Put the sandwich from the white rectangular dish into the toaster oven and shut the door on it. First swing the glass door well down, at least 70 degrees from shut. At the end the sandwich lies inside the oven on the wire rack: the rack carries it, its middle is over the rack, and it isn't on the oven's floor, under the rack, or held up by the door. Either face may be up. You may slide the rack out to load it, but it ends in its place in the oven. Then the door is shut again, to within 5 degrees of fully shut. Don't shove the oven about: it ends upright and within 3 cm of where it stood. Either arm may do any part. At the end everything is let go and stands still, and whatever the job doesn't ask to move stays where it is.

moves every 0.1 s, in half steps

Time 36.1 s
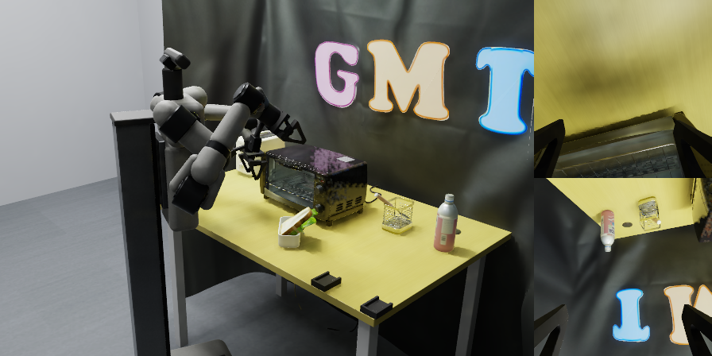C520 R520608631572563529465498594090e451626565 L484675735502600500464500593089e405618768

R513526505509500506491 L504492500498490499489
R525552512518498509491 L508484501494480498489
R530566516521496513495 L511478500493476497494e494446510
R530558516523498512500 L508478497494476498500e496436511
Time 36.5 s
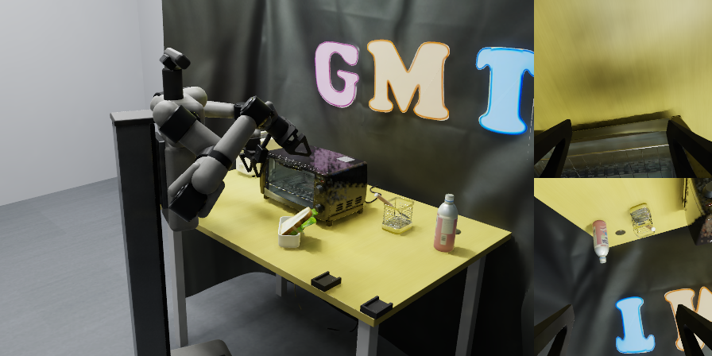C520 R526618633567565536465485593080e449630566 L486673735503600496452505587078e404614769

R533558515523498512500 L510474502496476499500
R519536512515498506500 L507480503498484499500
R519534512516498509500 L508482501496484499500
R526544517522496511500 L510478497494478498500e497450503
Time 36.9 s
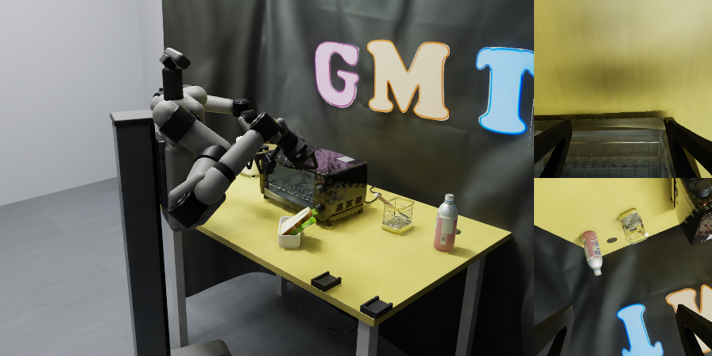C520 R531628635562565544466472590080e448635567 L487670736504600494440507580078e404606770

R533560515522498515500 L512474498493474495500e497440501
R533556515524498516500 L511472500493472497500
R535556516527496519500 L514470502493470497500
R529542509522498515500 L511476500494476498500
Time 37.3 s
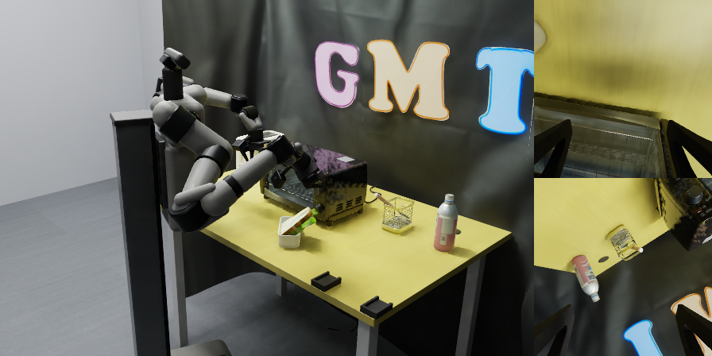C520 R537642637553564555470454583080e449638568 L489666736507599490426512566078e403597770

R529538509520498519500 L513472499495472496500
R532542513524496525500 L517468500493466497500
R532546511524498531500 L520468504491462496500
R527538513522498530500 L523472503491462496500
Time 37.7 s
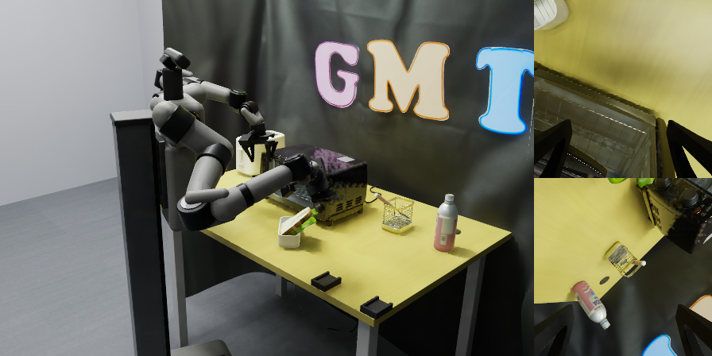C520 R543652639540564566480436574080e454637567 L493661737512598487412517545078e402590769

R523530513522498530500 L523472503491462496500
R519528512521498532500 L527470502491462494500
R514524512521498534500 L529474503490462494500
R513522512519500533500 L532476502489462496500
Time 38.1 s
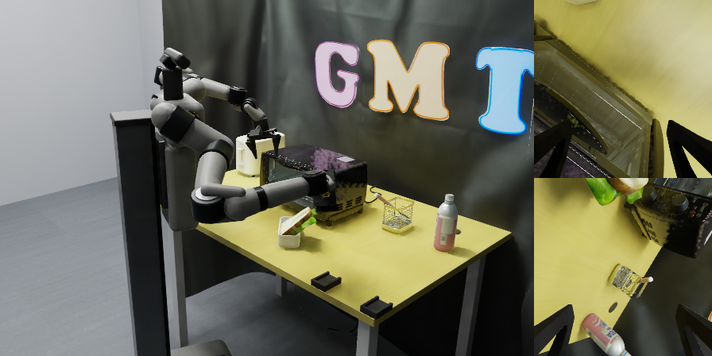C520 R546660640524562575497423564080e462631566 L498657738519597485404521518078e403588769

R511520511519502533500 L533480505489462496500
R509518510518502535500 L532486506488462497500
R507516509516504536500 L536490508489460496500
R508512507514504534500 L539492511487460495500e522516500
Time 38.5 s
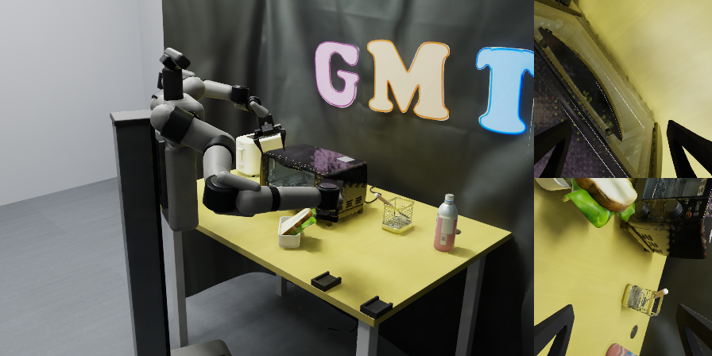C520 R546666642510557581520419555080e471624566 L505655740525595484403524490078e406593769

R505510509514504534500 L539494511487462495500e526512500
R504510506512504535500 L545484518491462494500
R503500508513506533500 L548480515491462494500
R507494509511506530500 L537494509488464497500
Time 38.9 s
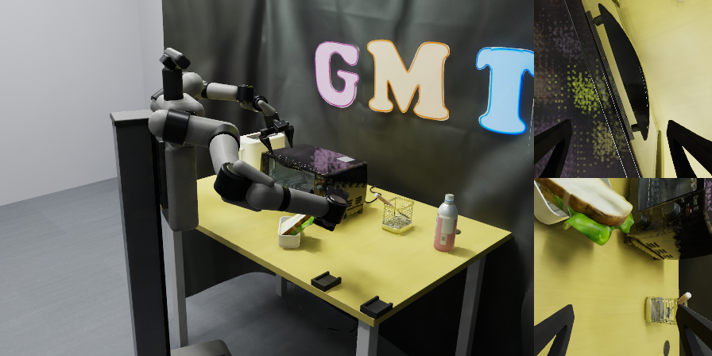C520 R546671643500552586544423547080e478618568 L513654744532594486411525462078e411597769

R505494509508504518500 L525498503491476496500e522502498
R501500509507502516500 L519496501493482497500e519492497
R500500506508504518500 L522488509495480496500
R496504505506504517500 L526486510497480497500
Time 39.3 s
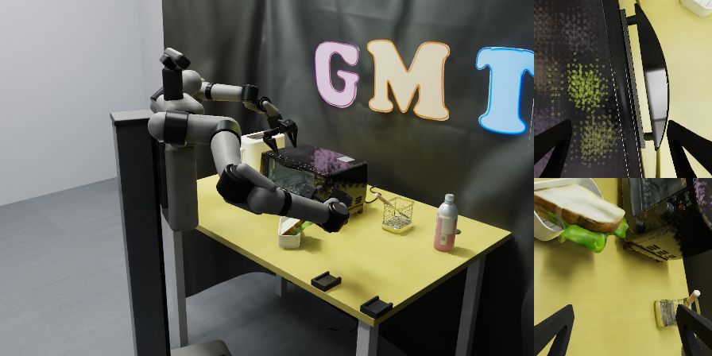C520 R546672643496548588555428542080e479620569 L517654746536592487418524449078e415599769

R496502505505502515500 L518492503494484498500
R500498504503502510500 L510496502496490499500
R503496503 L509494504498492499500e510488497
R503494503 L510494506498490499500e510484497
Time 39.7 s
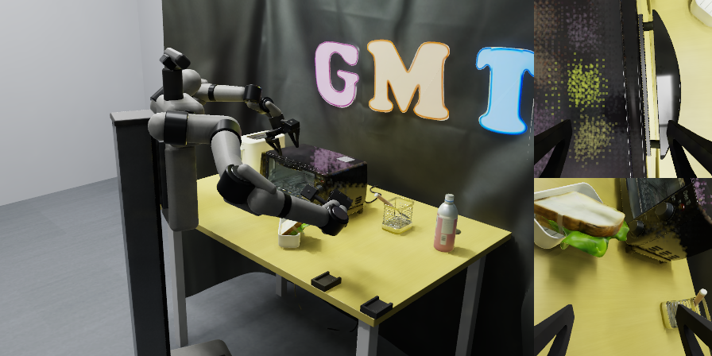C520 R545672644494546588559430540080e479620570 L519654746537592487422523442078e417600769

R501496503 L510490506498490499500
R500496504 L512492503499490497500
L508498501496490499500
L506498500496492499500
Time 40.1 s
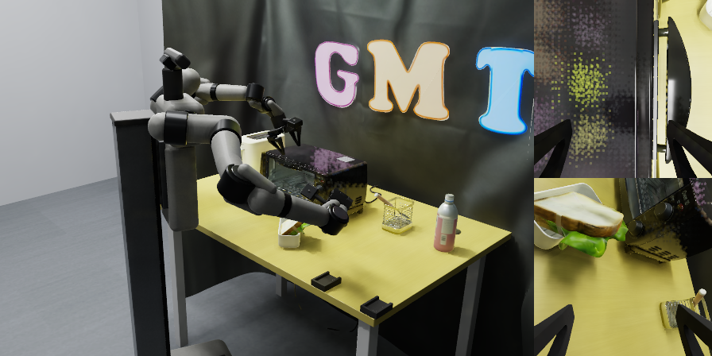C520 R546672644494546588560431540080e479620570 L521653747539591488426524437078e419600769

L503496503
Le503488499
Le501488498
L500496500
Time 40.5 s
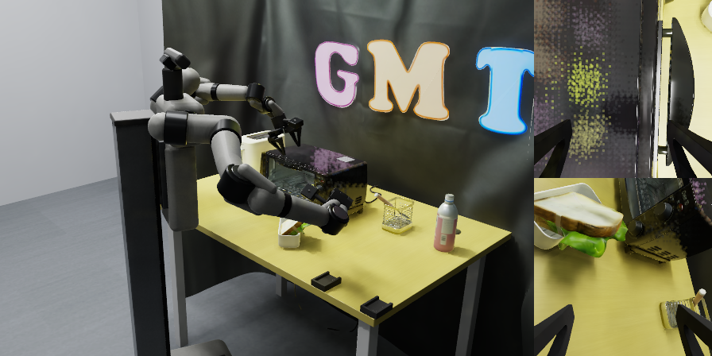C520 R546672644494546588560431540080e479620570 L521654747539591488427523436078e419600769

L500494500
hold
hold
hold
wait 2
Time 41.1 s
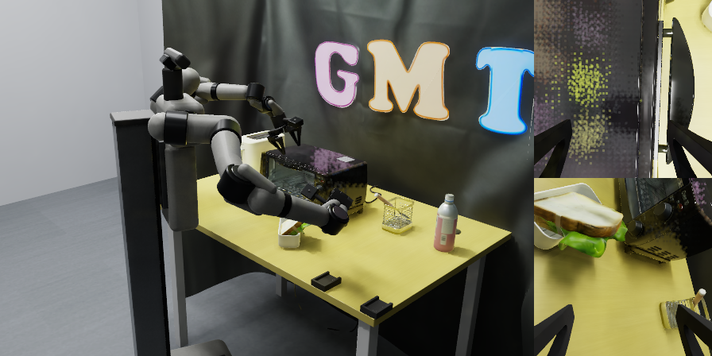C520 R546672644494546588560431540080e479620570 L521653747539591488427523436078e419600769

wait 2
R496502500501496507500 L505520498
R493504501502494516500 L510540497502502501500
R494506500504494523500 L508544497
R493502501502494527500 L503538497
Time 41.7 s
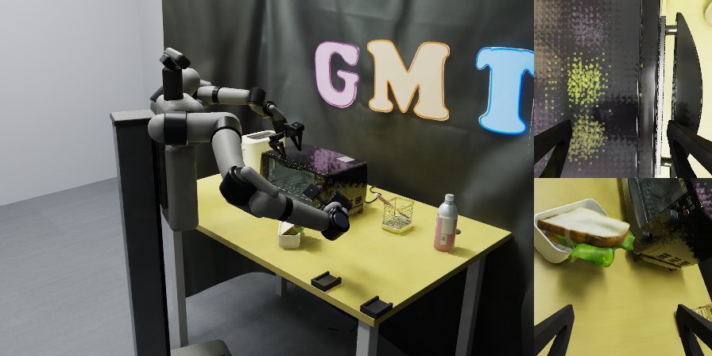C520 R543674644484544589567439542080e481622572 L522659747539592488426523436078e420602768

R492502503503494529500 L501522498
R494504504503494531500 L496518494
R494508504502498533500 L488514487500502496500
R491510505502500533500 L480510479500502494500
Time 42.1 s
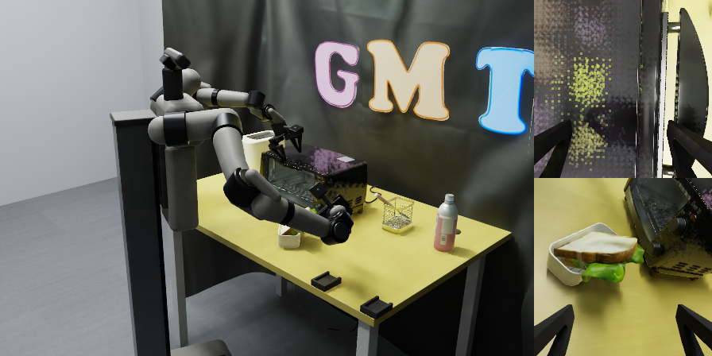C520 R541675645472537589578455544080e483624575 L522660747542590490428527437078e419603768

R491510501502504533500 L466512471501502492500e471480503
R491512501502508533500 L458512464502504490500e465472501
R492512499500512532500 L450516454503506486500
R490514498498514532500 L444520452505504483500
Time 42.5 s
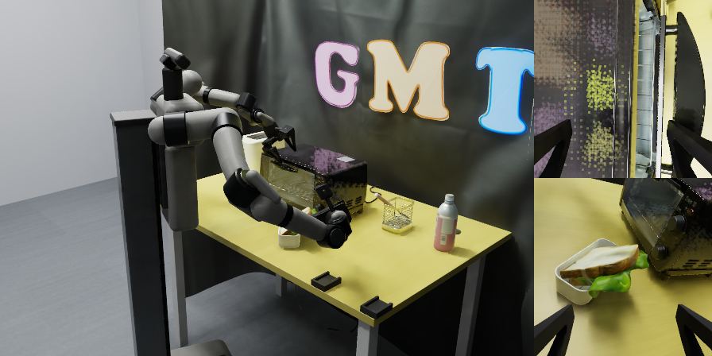C520 R539676647469529591589474538080e483624575 L517659742554584495432541439078e412598769

R488516497498516532500 L434534443501506487500
R488516497498518532500 L431544440497506492500e467462491
R490516498498518532500 L434550445481504510500
R491516496496518531500 L444542456472504521500
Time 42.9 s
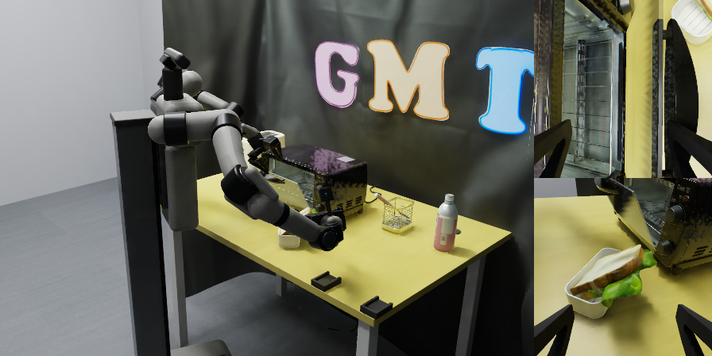C520 R537678647473523594596495529080e481621573 L505666731556582488431538439078e406593768

R493516497496518531500 L452534464472504521500
R491516496496518531500 L443538453470504522500
R495512496497514518500 L454534460478502517500e497482492
R495512496497514518500 L465532464483502515500e507490494
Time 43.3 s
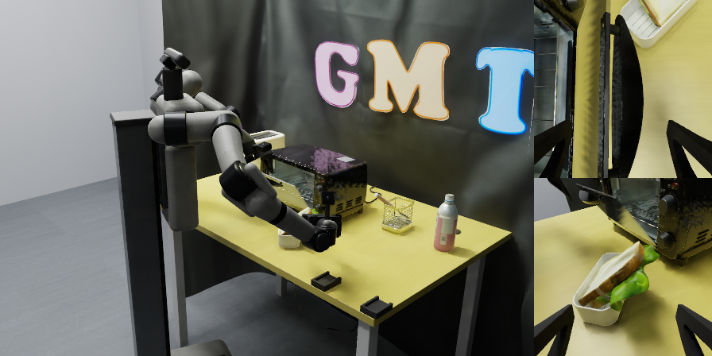C520 R535680648478519596597513520080e480618571 L495674724544586473426517435078e404591767

R495512496497516525500 L483524472486502514500
R489518496494518530500 L477530461486502514500
R489518496494520532500 L460546456485500516500
R491516496494520530500 L454556460488500514500
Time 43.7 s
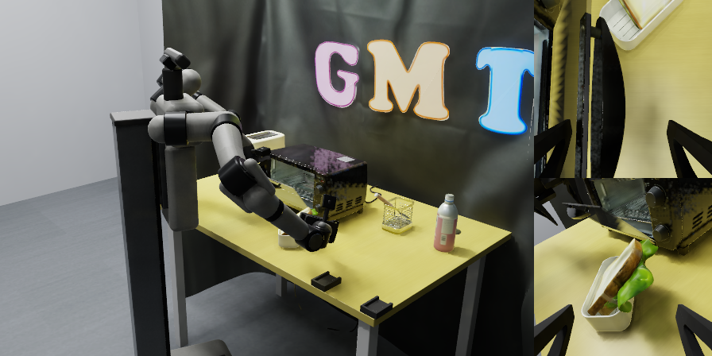C520 R533682648485517597594533508080e480615570 L492678719539586467425509435078e406592767

R493516497495518528500 L450566458487500516500e514520497
R496512494495512517500 L463552470491502511500e517510496
R495512496494514519500 L477544482498502506500
R495514496495518524500 L487542484
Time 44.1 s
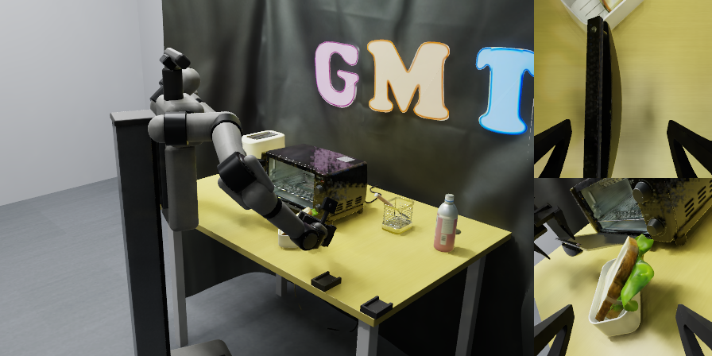C520 R532683649492517598588548499080e480612569 L485688714533587463425501434078e408595766

R493514495495512517500 L487538484
R496514494494512519500 L481538484
R495514496495516524500 L484536487e512512498
R493512497495512517500 L486532488e514506497
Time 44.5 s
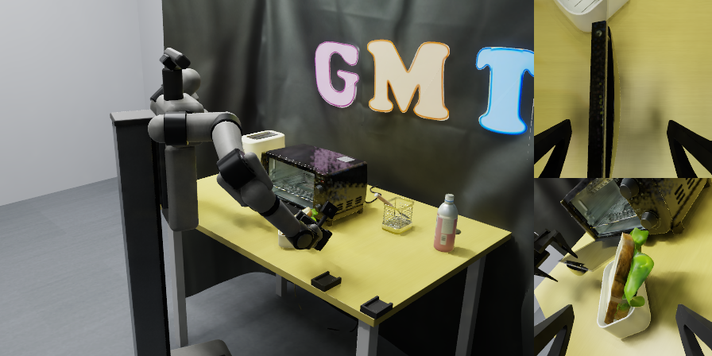C520 R530685649497517598579560492080e479610569 L483694712534587463425501434078e410599766

R495510496493512517500 L491504496
R498512495494514521500 L497484503
R496512494495512517500 L499486504
R500508494496508509500 L497488501
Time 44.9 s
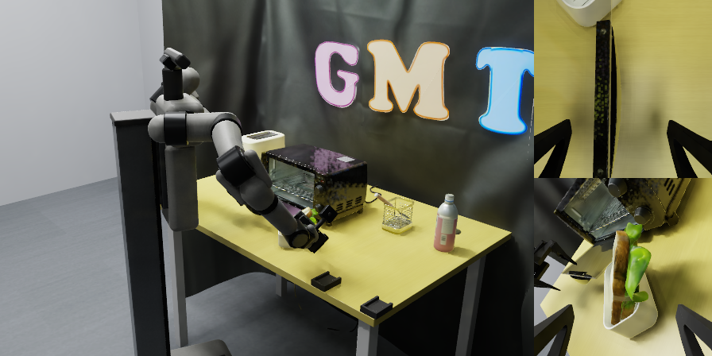C520 R529686649502519598571569486080e479608569 L483693713533587464425501434079e410597766

R500508494495506507500 L496488499
R500508496496506505500 L498486499
R500508496496506505500 L498488499
R500508496496504505500 L499488497e504478495
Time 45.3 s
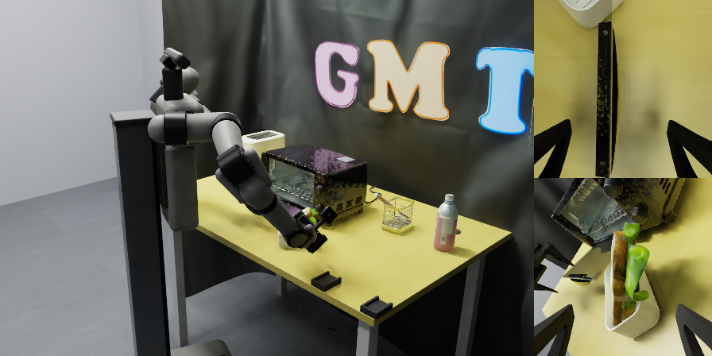C520 R529686649503519598568572484080e479607568 L482691714533587463425500434079e409595766

R500508494496504505500 L498490499e504476495
R500506494496504505500 L503490503
R500506494 L504494500
R502506494 L500498496
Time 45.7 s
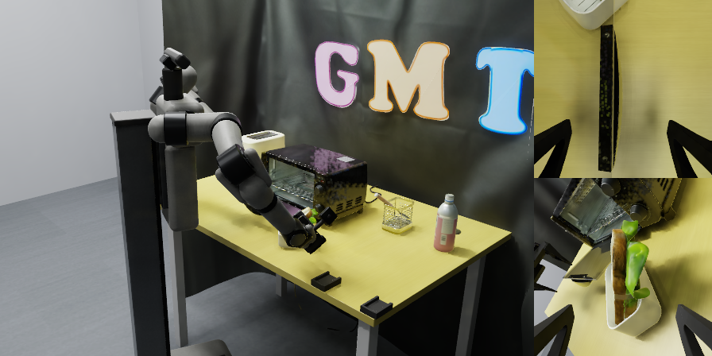C520 R528687649504520598566574483080e479607568 L482689714533587463424501434079e409592765

R504506495 L498500495
R504506495 L498500495
R502504494 L500500496
R501502496 L499502497
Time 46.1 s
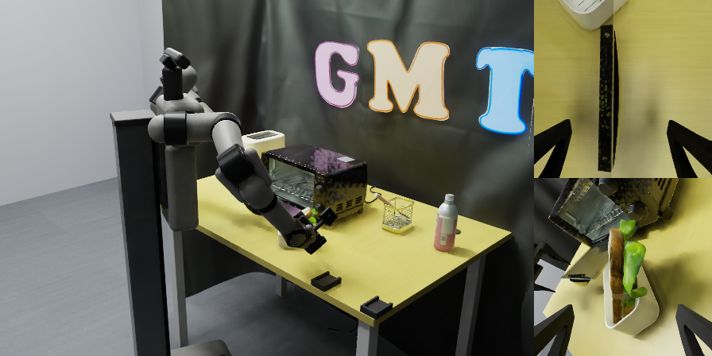C520 R528687649504521598565573481080e479607568 L482689714533587463425501434079e409592765

hold
L497500497
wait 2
L497496507e494492500
L488484534e474470494
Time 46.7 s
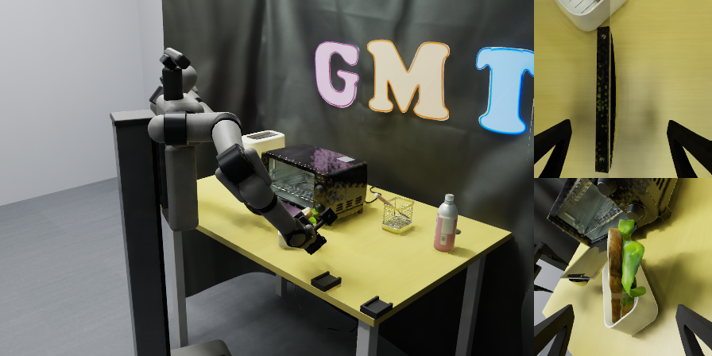C520 R529687649505521598565573481080e479607568 L482689714532586461424499435079e407590765

L477466573500498500500e448442485
L465448604e425418472
L455430618503496499500e412408456
L447416617e407408441
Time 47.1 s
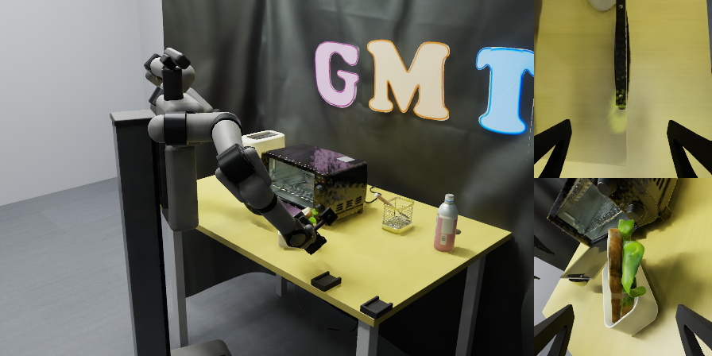C520 R529687649505521598565573481080e479607568 L474678731532585459424497435079e394576759

L435414608506498500500e407418430
L438416589507500499500e417432428
L448430565508500497500e437450438
L462460536e461470456
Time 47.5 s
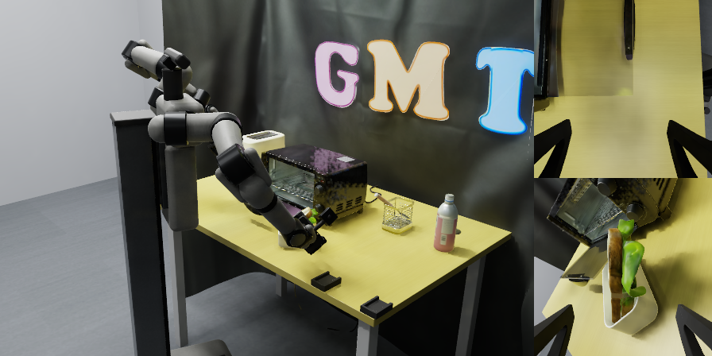C520 R529687649505521598565573481080e479607568 L463663746533587462425500434079e380564747

L480488513e484488481
L497496503
hold
hold
hold
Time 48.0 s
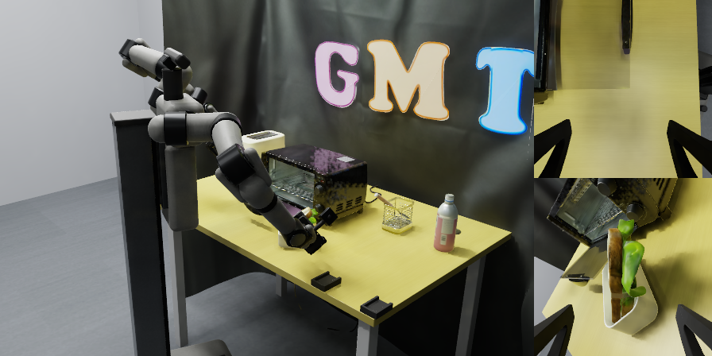C520 R529687649505521598565573481080e479608568 L461662747532587462425499434079e379563745

R497510518504496500494
R492520536508494501494
R489524558512492503500
R486526568511492504500
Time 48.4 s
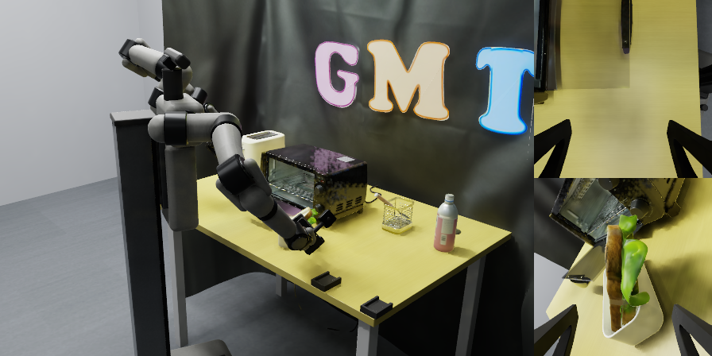C520 R527691656501517598565575486074e479615570 L461662747532587462425500434079e378563745

R491518570508496501500
R497514568
R497510557
R498504549
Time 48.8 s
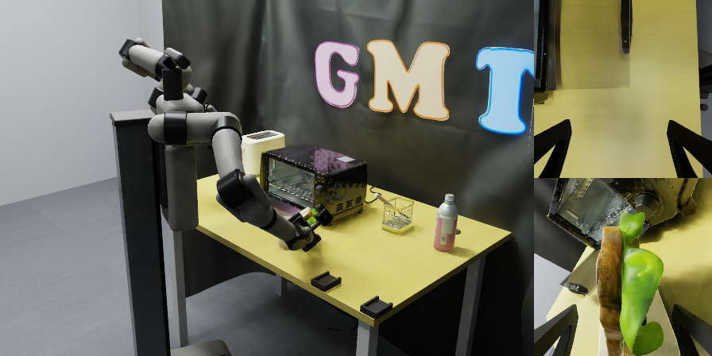C520 R526694667500515599564576488074e478625573 L461662747532587462424500434079e378563745

R500500528501500498460
R502498512501500498460
R503498503501500498466
R504498501501498498487
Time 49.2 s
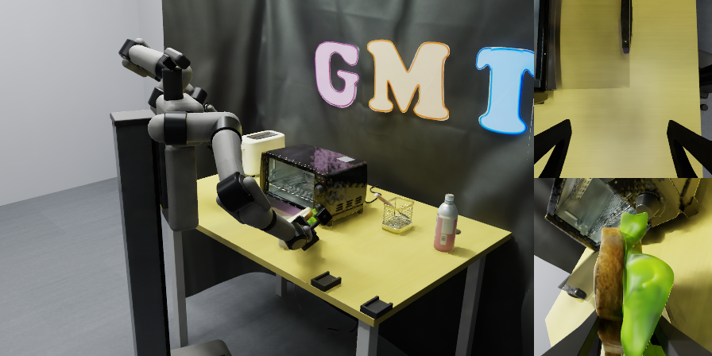C520 R526694669500515599564576488033e478627573 L461662747532587462424500434079e378563745

R502498501501498498494
R501498503501500498495
R501498503501500498495
R513482499501500498505
